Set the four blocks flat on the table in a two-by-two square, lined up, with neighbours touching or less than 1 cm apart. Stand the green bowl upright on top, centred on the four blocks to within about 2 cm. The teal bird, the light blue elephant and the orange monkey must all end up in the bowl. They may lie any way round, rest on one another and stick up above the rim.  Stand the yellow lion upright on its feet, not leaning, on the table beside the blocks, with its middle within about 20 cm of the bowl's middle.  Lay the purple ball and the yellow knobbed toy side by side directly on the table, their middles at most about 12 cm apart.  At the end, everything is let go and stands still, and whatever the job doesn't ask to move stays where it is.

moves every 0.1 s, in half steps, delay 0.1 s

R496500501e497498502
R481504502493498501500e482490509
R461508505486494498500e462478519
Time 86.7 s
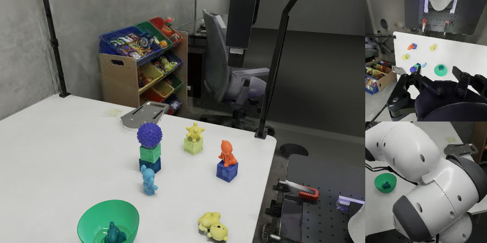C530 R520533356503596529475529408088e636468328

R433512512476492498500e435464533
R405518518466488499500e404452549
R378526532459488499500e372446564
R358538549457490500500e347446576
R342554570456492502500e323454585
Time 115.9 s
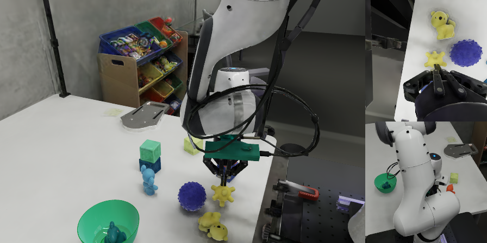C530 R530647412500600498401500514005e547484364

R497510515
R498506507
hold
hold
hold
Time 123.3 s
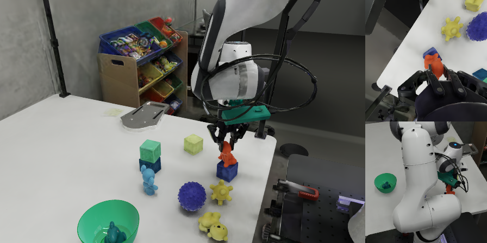C530 R535638443499600500404499473035e554482374

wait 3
R503488500
R503478500
R503456500
R502434499
R501426494
R498426481
R499444470493502501490
R503460465493504501490
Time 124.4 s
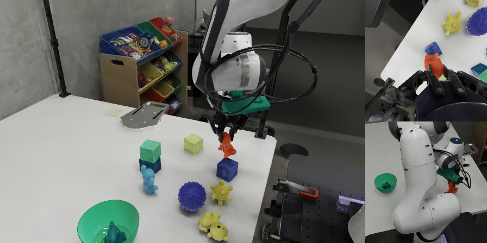C530 R535630448499600503404500471035e555480372

R506474462492504499490
R507480464492504499490
R506480465492502499490
R507480467493502498490
R503480472
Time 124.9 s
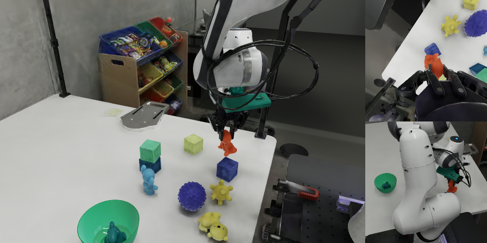C530 R536629446500600502404501472035e557478370

R501484479
R500490487
R500496497
hold
R501504504
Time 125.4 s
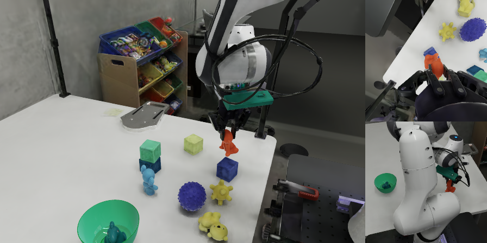C530 R536626443500600500404500473035e560476369

R499506506
R499506506
R499506506
R499506506
R499506506
R499504506
R499504506
R496502505
R496502505
R496500505
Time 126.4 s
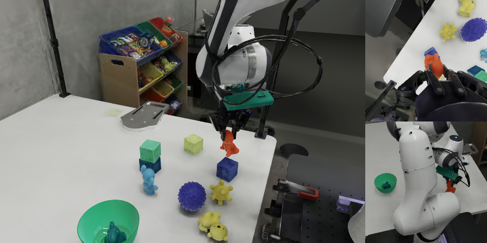C530 R536627443500600500404500473035e559476369

R497500502
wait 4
R499482498
R496462498
R474450480498488501490
R452444458494476502490
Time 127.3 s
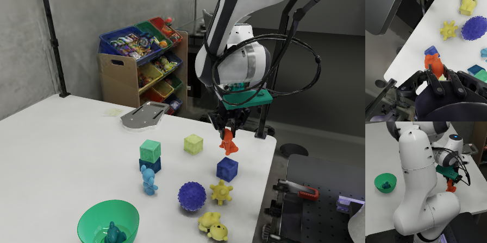C530 R535625444502600501404502471035e560475368

R448450449491476502490
R442458441490472500490
R439468441490468500490
R444474445490470500490
R440480443490466500490
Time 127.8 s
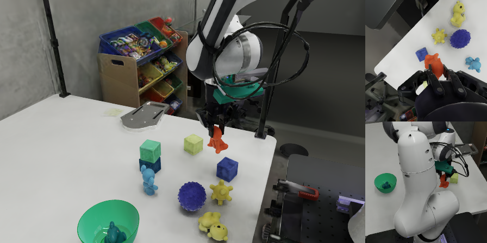C530 R523619435502600498411501454035e562472363

R435484439490462500490
R440484445490464500490
R436486444489462499490
R433488443490460497490
R439490448490462497490
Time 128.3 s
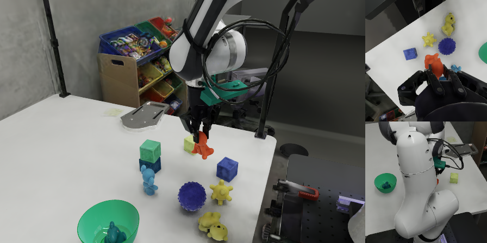C530 R509617424504600493425498434035e561473360

R437494448492460496490
R434498448492460496490
R439500454492462496490
R436500454492460496490
R433500453492458496490
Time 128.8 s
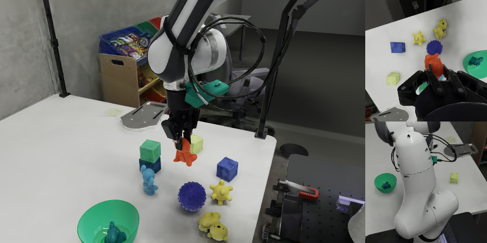C530 R498616415506599490440495420034e558474358

R438500457492462496490
R434500455492462496490
R432500452494460495490
R436500456494462495490
R433500453494460495490
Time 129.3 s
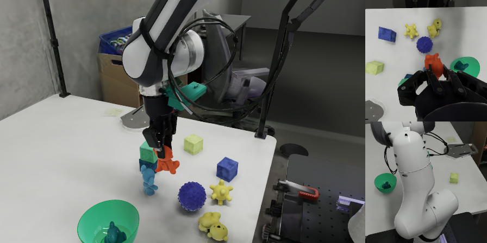C530 R485616405510599487459492409034e553478357

R430502453492458496490
R435502459492462496490
R431502457494460495490
R429504454494458495490
R435504459495460496490
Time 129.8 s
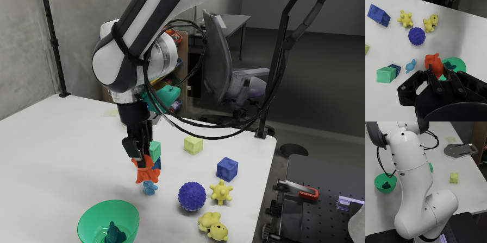C530 R472617395514598486481489403034e547482355

R431510457495460496490
R428516457492458496490
R436516464494462495490
R436528464494460495490
R435540465494458495490
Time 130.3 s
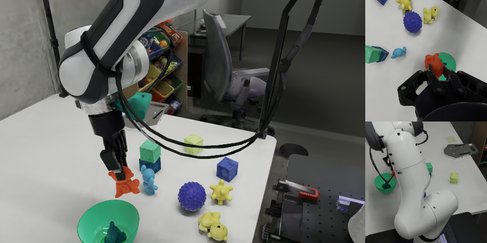C530 R460619386519597486503485401034e540490354

R443540469492462496490
R449552477493468498490
R458558485495472496490
R468552492496478498490
R478548497496484498490
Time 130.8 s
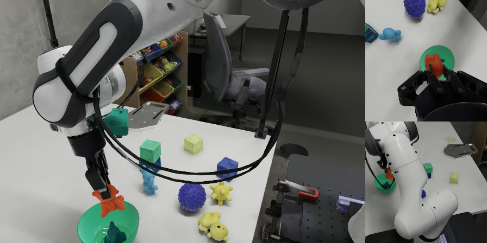C530 R452630379523596487521482404034e533500353

R484540502496488498490
R486532505497492500490
R489522506497494500490
R490518503
R490514503
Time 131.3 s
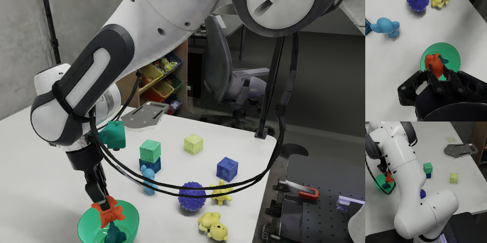C530 R452636380524596487522481404034e530506354

R491514502497494502490
R491516502497494502490
R490516503
R488514501
R487508503
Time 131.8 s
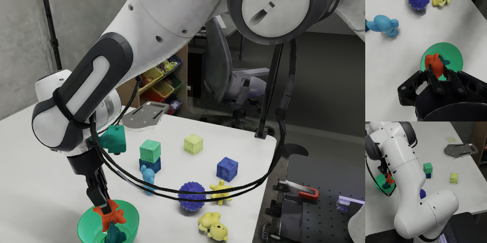C530 R452639380525596487523481405034e529508354

R486504501
R486500501
R486500501
R488500501
R490500503
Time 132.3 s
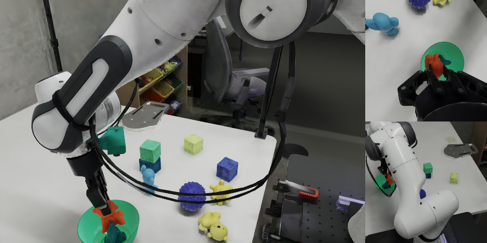C530 R451640380525596486524480405034e528509355

R494500502
R496500501
hold
hold
hold
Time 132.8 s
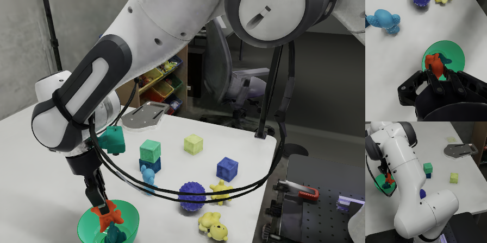C530 R450640380524596486525480405034e528509355

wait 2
R502500499500502500519
R502500499500502500519
R502500499500502500519
R502500499500502500513
hold
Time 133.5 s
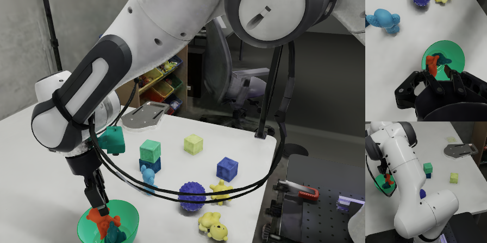C530 R450640380524596486525480405053e528509355

hold
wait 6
R497480502
R492460506
R496440521503514500509
R501422534506526501509
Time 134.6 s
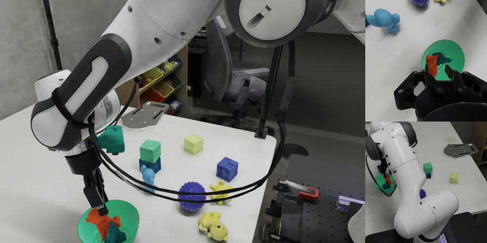C530 R449637382522597487522482404059e529507356

R519426544508538501507
R537438545507546499500
R549454543507552499500
R552466541508554501500
R550474542510554503500
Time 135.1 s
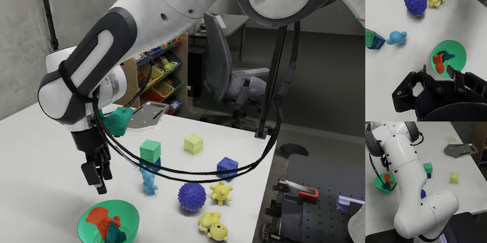C530 R451629392517598486495487401063e532502357

R551476539510554503500
R549478540510554503500
R548480539510554503500
R548482539510554503500
R547484537511554504500
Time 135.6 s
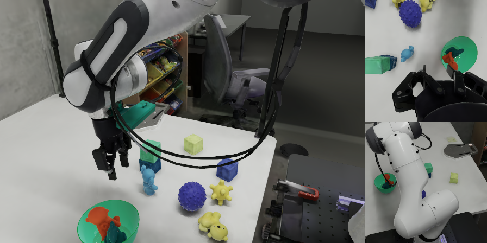C530 R458628403510599488461493408063e536496357

R547488537511554504500
R545492536510554503500
R545496536510554503500
R544498537510554503500
R541504536511554504500
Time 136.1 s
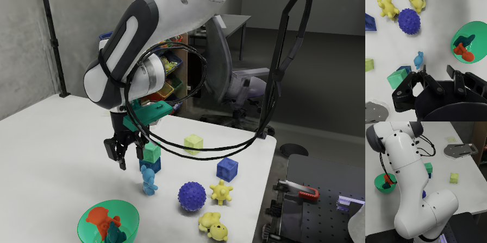C530 R465629414503600493428497430063e537494357

R540506535510552503500
R530502519507536502500
R527504515506532501500
R521504514507530502500
R521506514506528501500
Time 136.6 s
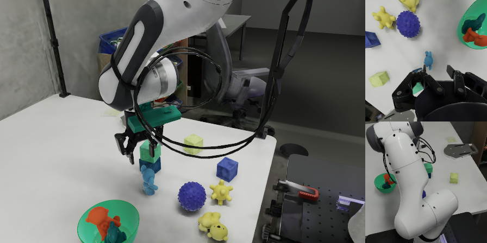C530 R470631420500600497414499449063e537494357

R517504509506522501500
R512510506504514499500
R507514499504508499500
R506518498503506498500
R506520498
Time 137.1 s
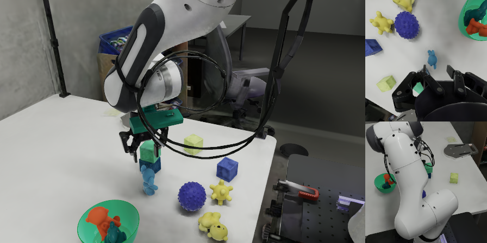C530 R472633422499600499409499459063e537494357

R504520499502504499500
R502518499
R500512497
R498506497
R496502495
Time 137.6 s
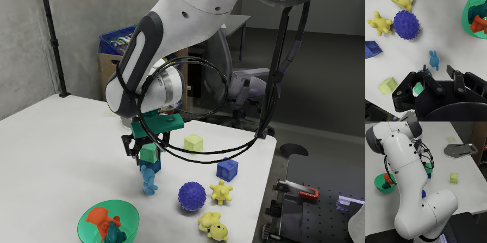C530 R473636423500600500408500460063e536496357

R495502494
R495502494
R495502494
R496502495
hold
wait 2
